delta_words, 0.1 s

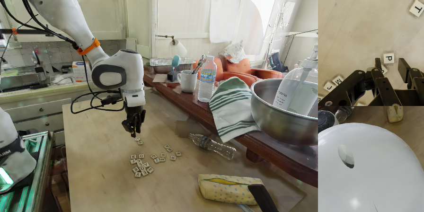R -97 429 584, 1 100 0, 49 -1 87, 33. Camera 472, 1 45 89, 100 -1 0

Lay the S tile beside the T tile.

R right 11 up 2 near 9 cw 27 tipleft 1 close 1
